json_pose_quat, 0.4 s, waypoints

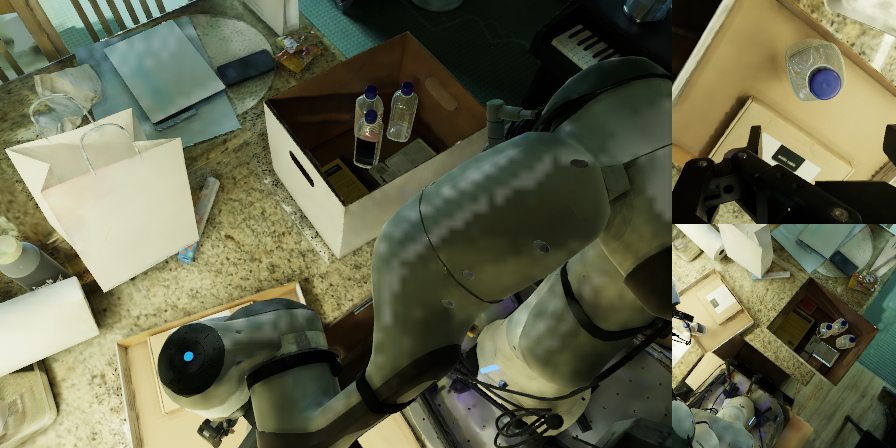R 221 443 233, 0 -2 -100, -31 95 -1, 89. Camera 50 408 1067, 36 -29 -89, -63 -78 1
{"arm": {"position": [0.221, 0.443, 0.233], "rotation": [0.004, 0.154, -0.988, 0.007], "gripper": 0.089}}

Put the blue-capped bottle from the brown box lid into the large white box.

{"arm": {"position": [0.222, 0.451, 0.229], "rotation": [-0.001, 0.149, -0.989, 0.004]}}
